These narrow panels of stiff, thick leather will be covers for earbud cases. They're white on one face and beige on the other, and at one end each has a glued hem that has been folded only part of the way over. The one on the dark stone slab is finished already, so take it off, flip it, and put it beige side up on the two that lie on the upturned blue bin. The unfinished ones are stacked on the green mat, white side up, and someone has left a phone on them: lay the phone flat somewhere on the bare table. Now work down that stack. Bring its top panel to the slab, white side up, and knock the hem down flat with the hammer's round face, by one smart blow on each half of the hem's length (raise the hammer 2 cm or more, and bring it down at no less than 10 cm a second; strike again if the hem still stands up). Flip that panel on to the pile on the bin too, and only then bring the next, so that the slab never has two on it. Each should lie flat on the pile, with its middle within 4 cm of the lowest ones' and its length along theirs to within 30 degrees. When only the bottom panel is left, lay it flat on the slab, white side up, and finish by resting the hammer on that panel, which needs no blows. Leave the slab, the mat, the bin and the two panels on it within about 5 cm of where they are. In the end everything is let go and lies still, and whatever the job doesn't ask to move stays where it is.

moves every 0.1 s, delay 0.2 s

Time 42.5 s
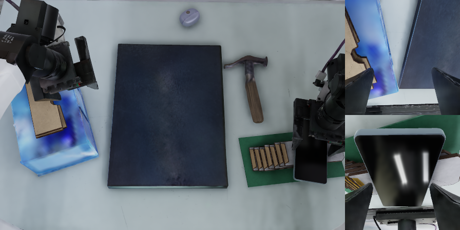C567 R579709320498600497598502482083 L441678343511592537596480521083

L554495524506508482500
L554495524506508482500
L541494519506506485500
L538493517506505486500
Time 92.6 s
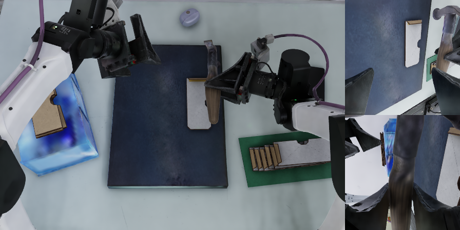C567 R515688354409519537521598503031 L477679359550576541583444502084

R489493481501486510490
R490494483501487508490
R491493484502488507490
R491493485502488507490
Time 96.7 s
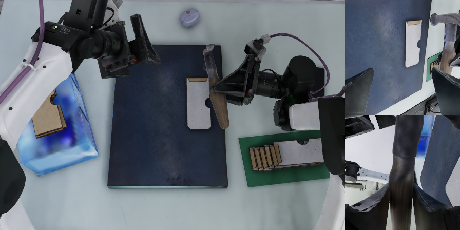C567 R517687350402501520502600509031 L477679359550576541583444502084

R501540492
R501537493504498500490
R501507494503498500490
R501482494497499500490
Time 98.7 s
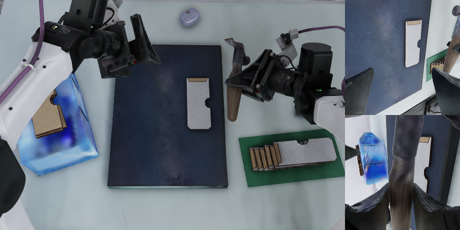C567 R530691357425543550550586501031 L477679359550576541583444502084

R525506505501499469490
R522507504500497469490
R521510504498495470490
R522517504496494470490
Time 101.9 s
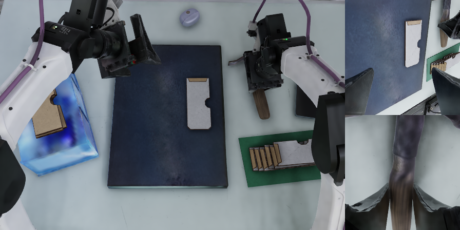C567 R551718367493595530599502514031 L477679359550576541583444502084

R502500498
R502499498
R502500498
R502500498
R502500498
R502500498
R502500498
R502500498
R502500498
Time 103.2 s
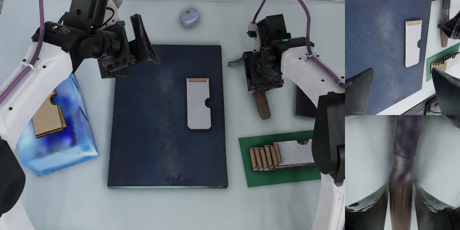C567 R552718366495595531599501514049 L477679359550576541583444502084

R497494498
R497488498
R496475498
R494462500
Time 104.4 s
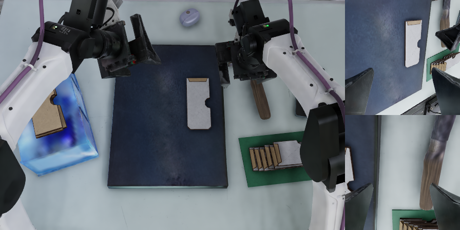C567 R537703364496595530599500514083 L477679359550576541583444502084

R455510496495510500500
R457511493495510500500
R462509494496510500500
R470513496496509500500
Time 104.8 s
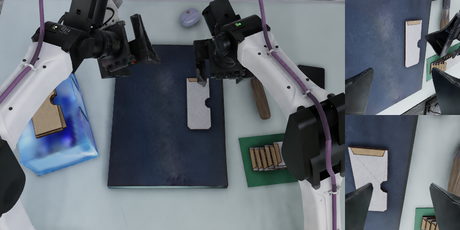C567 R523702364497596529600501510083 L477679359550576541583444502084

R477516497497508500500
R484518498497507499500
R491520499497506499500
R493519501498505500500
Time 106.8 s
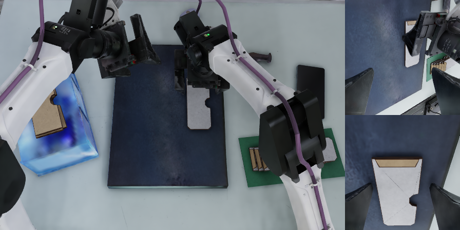C567 R512712362500597526600500501083 L477679359550576541583444502084

R499502500
R499502500
R499502500
R499502500
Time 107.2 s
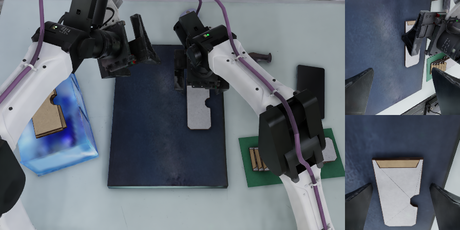C567 R512712362500597526600500500083 L477679359550576541583444502084

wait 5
R500502499499500500466
R500502499499500500466
R502502499499500499476
R503502498498500499489
R503502498498500500489
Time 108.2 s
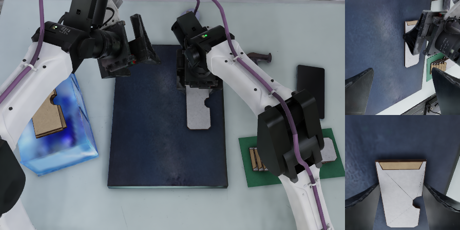C567 R511712363499596527600501501062 L477679359550576541583444502084

R503502498498500500489
R503502498
R503502498
R503496498
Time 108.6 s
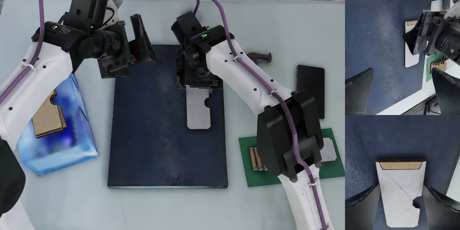C567 R511712363499596527600501501062 L477679359550576541583444502084

R502490498
R500479497499500503490
R498467496499500507490
R496458496500500514490
R492449497501500521490
R489441498503500527490
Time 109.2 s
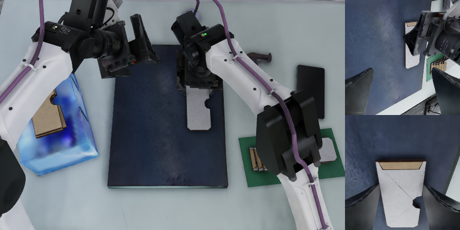C567 R511712362499597524600501501062 L477679359550576541583444502084

R485434497505500531490
R480429501508500534490
R477426504509501536490
R476428506510501537490 L501499498500500498500
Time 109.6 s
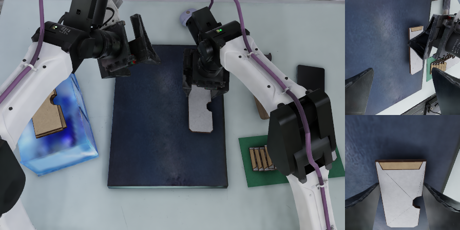C567 R512708359484597517599517498062 L477679359550576541583444502084

R476430505509500537490 L502498496500500495500
R476432504509500537490 L505495492500501489500
R476431503510500537490 L509491487500502482500
R476429502510500537490 L512482484501502477500
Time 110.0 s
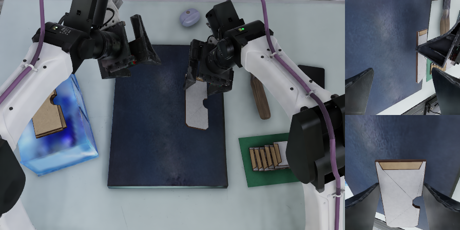C567 R509700358460590519591542494062 L477680358551576540582443503084

R477427503511499537490 L513472485503502473500
R477426504512499538490 L515467487504502470500
R478427503512499538490 L516467486504503469500
R479428501512499538490 L517469486504503469500
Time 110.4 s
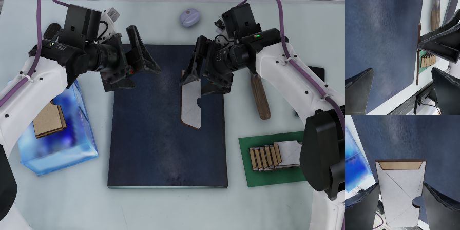C567 R505694357439577520577563490062 L479681353563568537572431506084

R479426502513499538490 L516469485504504469500
R480425502514498538490 L516468485505504469500
R484428503514498531490 L512469490505504476500
R486427502515497531490 L511468490506503476500
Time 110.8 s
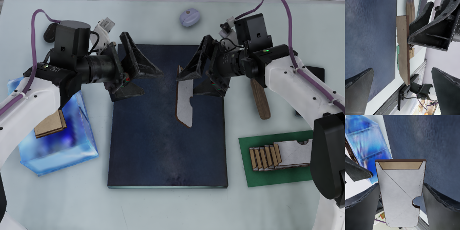C567 R502690356422558523557581486062 L482679348578551537552415507084

R488427500515497531490 L510467490506503476500
R489429497515497531490 L509471486505503476500
R491431496515497528490 L508472488505503479500
R492431497516497525490 L507471489506503481500
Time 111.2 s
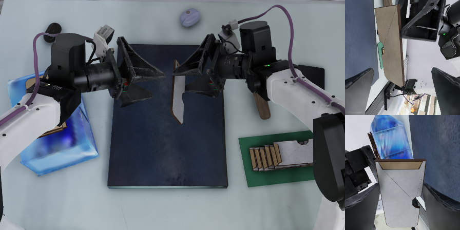C567 R498686357412540526537592484062 L486676345587534536534406507084

R493433497516497523490 L507473490506503483500
R494438495515497522490 L506477489505503484500
R495444494514496520490 L505481490504503485500
R496450493512496518490 L505485490503503487500
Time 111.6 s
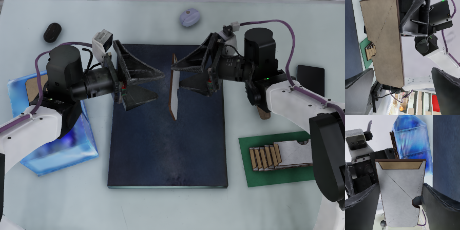C567 R496680358407523530519597486062 L487671343591519537518402506084

R497456493511496516490 L506490490502503488500
R499463493510497513490 L506495491501503491500
R499467492510497509490 L505499492500503494500
R499468492510497507490 L504499494500503497500
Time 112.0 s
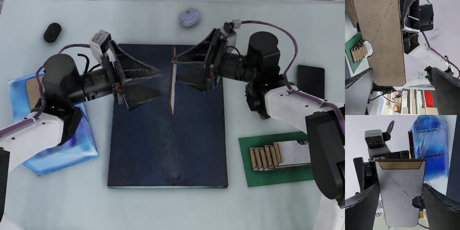C567 R495674358405509531506599489062 L487666341593507537506400503084

R499469493510496505490 L503501495
R500471493510496505490 L503503495
R500474493509497504490 L503504496
R500477495508498503490 L503504496
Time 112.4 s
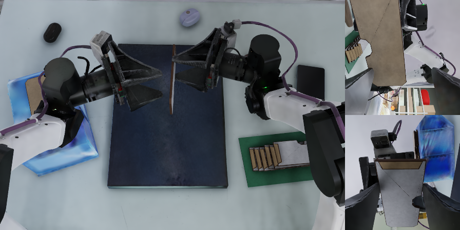C567 R495673358405505531502599490062 L488665341593503536502400503084

R500481497506499502490 L502505497
R500485498505500501490 L501504498
R500488499503500500490
R500494500
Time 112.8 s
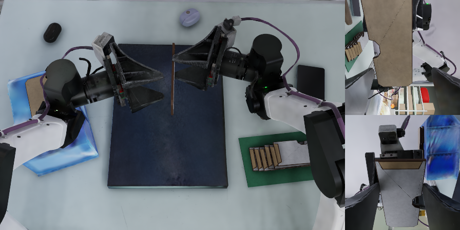C567 R495669357404501528500600495062 L489666340594503535502400503084

hold
R499503502
R499504502
R500503502
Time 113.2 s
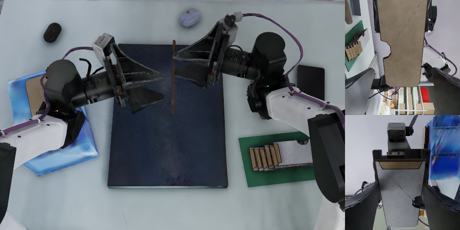C567 R495666356404499528499600498062 L489666339594503534502400503084

R500502502
R499501502
hold
hold
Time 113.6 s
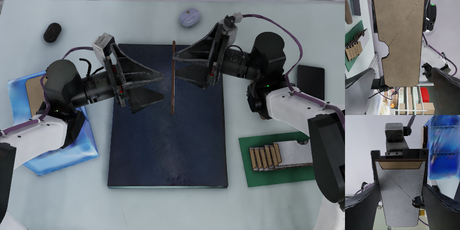C567 R495666356404501528500600497062 L489666339594503534502400503084

hold
R500502500
R500502500
R500502500 L505500499
R500502500 L509500498
R500502500 L512500497
R500502500 L509500499
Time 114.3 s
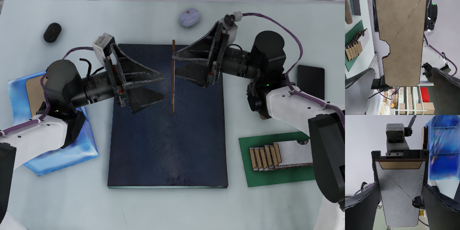C567 R495666356404500528500600498062 L489666339594503534502400503084

R500502500 L507500502
L506500504500497500500
R500502500 L507499503500497500500
R500502500 L509499502
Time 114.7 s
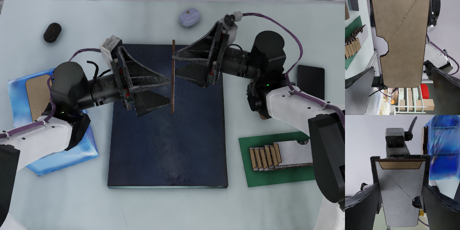C567 R495666356404500528500600498062 L492666337595503532502400503084

L507499503500497500500
L504499505500497500500
L501499506500497500500
L500499506501497500500
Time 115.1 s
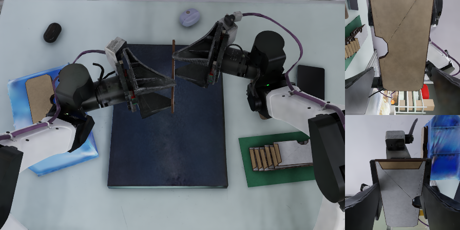C567 R495666356404500528500600498062 L495666336595503531502400503084

L500498506
L500498505
L500498505
L500498503500498500489
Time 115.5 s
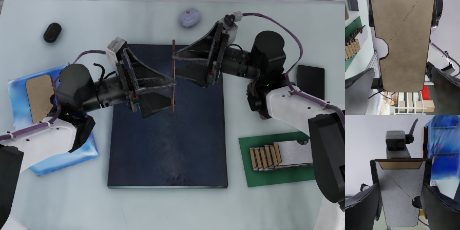C567 R495666356404500528500600498062 L495666336594503533502400503084

L500498502500499500489
L501498501500500500482
L501498500500500500490
L501498500500500500480
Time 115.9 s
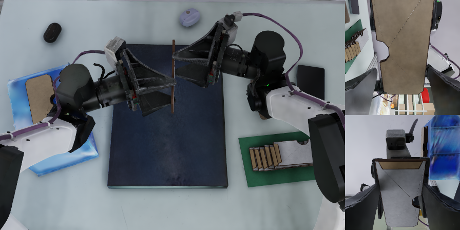C567 R495666356404500528500600498062 L495667337594504534502400504072

L501499500500500500486
L500498500500501500489
L501498500500501500489
L500498500501500500489
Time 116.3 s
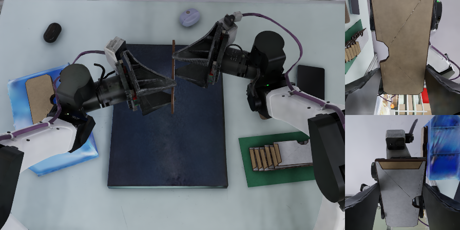C567 R495666356404500528500600498062 L495667337594504535503400504062

hold
hold
R500501500500500500523
R500501500500500500523
R500501499500500500519
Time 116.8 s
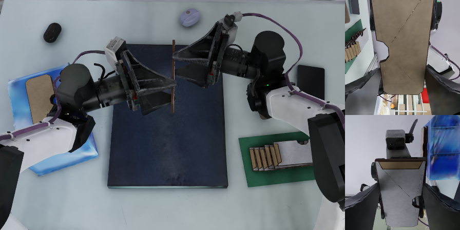C567 R495666356404500528500600497063 L495667337594504535503400504062

L500497500
R503502500 L497497500
R507502499 L493497500
R515502499 L485497500
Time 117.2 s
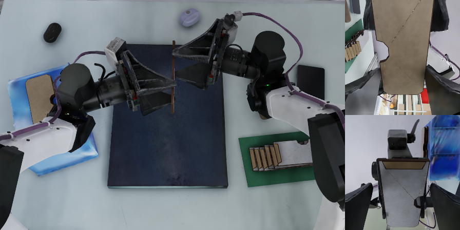C567 R495666356404500528499600498083 L495667337594505535503400505062

R523502500 L477497501
R530502498501500499500 L469498499501500503490
R534499497504500497500 L463498496500500507490
R533499491510499493500 L462499490499500514490
R531497485515497489500 L462502487498500519490
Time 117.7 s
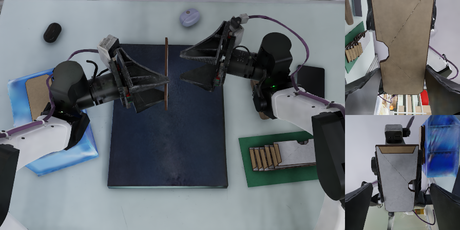C567 R500668357404501528500600496083 L490667340593505536504400505062

R530495479519495485500 L463506487496500524490
R530497477521494483500 L462510489494499526490
R530504476520494481500 L461517487492499528490
R530510476519493480500 L460522485490498529490
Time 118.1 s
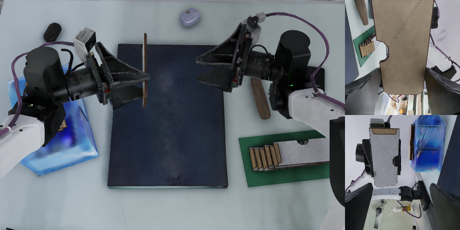C567 R509669354404507528510599508083 L479663340590519540519402504062

R530512476517492479500 L458524485489497530490
R530509476517491478500 L457522484490497530490
R529506475518489478500 L456520483491496530490
R530505474518488478500 L456519483491496530490
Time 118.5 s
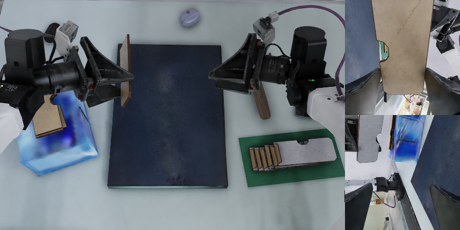C567 R517673350406521526528593526083 L468665340580543542544410510062

R530507473517488478500 L456518483491496529490
R530508473516488478500 L455516484492496529490
R531508472515487478500 L454517485492496529490
R530506473515487478500 L454519486491496529490
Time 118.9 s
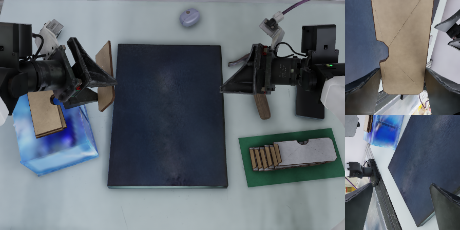C567 R525676345409536521542579544083 L457667338563565542565426516062

R530504474515486478500 L454520487491496529490
R530504474514485479500 L453521489491495529490
R530503475514484479500 L452523489490495529490
R531503475513483479500 L452523490490494530490
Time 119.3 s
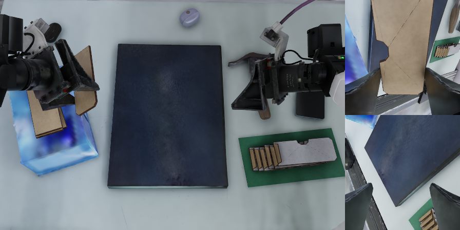C567 R532680340416551516550563559083 L446669336542580542582446521062

R531504475513483479500 L451522491490494530490
R531503475512482480500 L451521491491494530490
R531503476512481480500 L453521491491495528490
R531504476511481481500 L455522491492495527490
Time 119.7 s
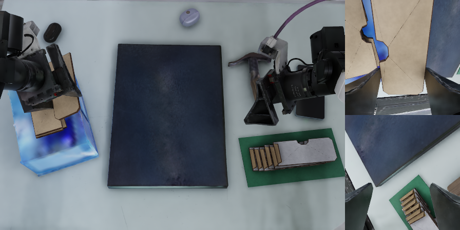C567 R539685335425565511550545574083 L434673335516590540592471528062

R531505476510480481500 L463525492493496522490
R531506474509480482500 L470530492493496517490
R531509472507479482500 L480533492493497512490
R531511470506478483500 L486531494495498508490
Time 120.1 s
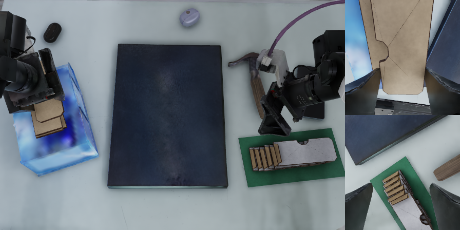C567 R546688332435576508543528586083 L425676335497593538594491532062

R531512470505477483500 L491523497496499505490
R532512470505477484500 L493517497497500503490
R532511470504476485500 L495512497497500502490
R531511471504476486500 L495513496497500502490
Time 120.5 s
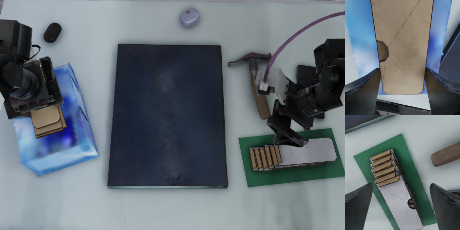C567 R554693327449586503526512596083 L421682333488593534594499534062

R530512472503476487500 L495513495496499502490
R526513473502478488500 L495513494496499502490
R520508477501483491500 L495511495496499502490
R514508483500488494500 L496508496497499502490
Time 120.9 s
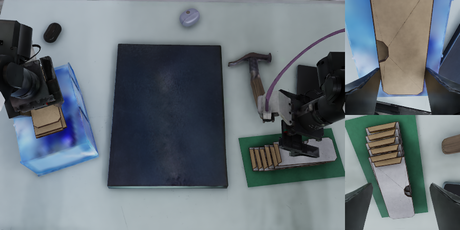C567 R562698322460592499506504600083 L421683334488593535594500533062

R510507487500492496500 L497504499
R508509487499494497500 L499501499
R507508487499496498500
R506506487498497499500
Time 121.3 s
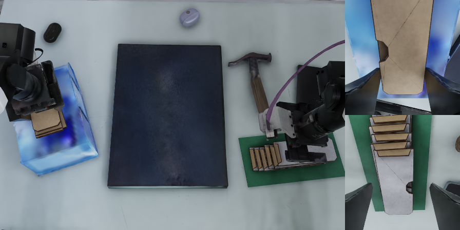C567 R566702319467594497493501600083 L420685332486594532594502534062

R505505488
R504505489
R503507488497500500500
R502506487496500500500
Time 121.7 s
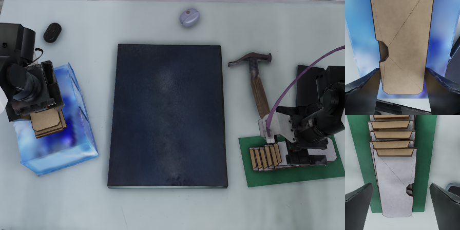C567 R567705319468595497490500599083 L420685332486594532594503534062

R502504487496501500500
R502501487496501500500
R502500487495501500500
R502500486495501500500
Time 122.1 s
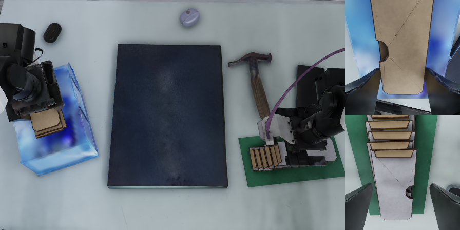C567 R567707319468595498489498599083 L420685332486594532594503534062

R502500485495501500500
R502500486495501500500
R501499487495500500500
R500497492
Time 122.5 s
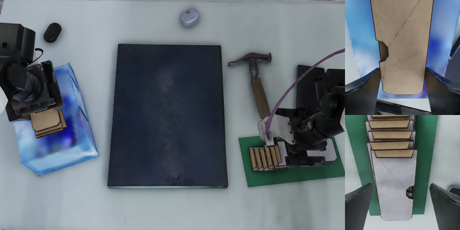C567 R567707319468595498490499599083 L420685332486594532594503534062

R500497496
R500497500
R500497502
R500498503
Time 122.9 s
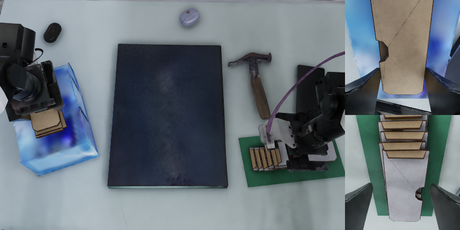C567 R567707315468595493490504599083 L420685332486594532594503534062

R500498504
R500499504
R500499503
R500499503
R500499503
R500499503
R500499503
R499503506502501500500 L500500501501500499523
R497507508 L500500501501500499523
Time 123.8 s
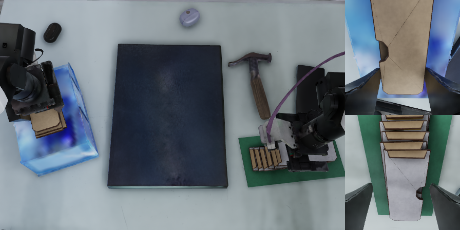C567 R567707315468595493490504599083 L420685332486594531594503534062

R497511507 L500500501501500499520
R498515504
R498515500 L501495501
R498515497497501501500 L501490501
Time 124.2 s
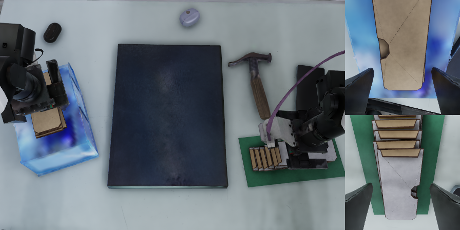C567 R567707318468595497490500599083 L420685332486594531594503534084

R498514493496501501500 L509482504501502497500
R498513493495501501500 L517474508502503495500
R497512492495501501500 L530477513502505491500
R497512492495501501500 L541487515501506488500
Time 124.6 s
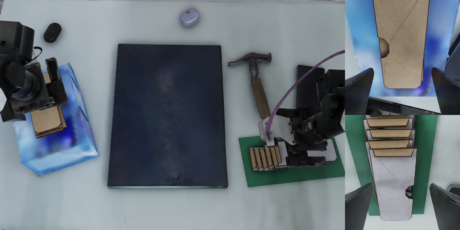C567 R567708319468595499490497599083 L420682333487593533594502534084

R498510492496501501500 L545497513499507487500
R498506495 L547500513499507485500
R498502498 L547497516501507484500
L549495520503507483500
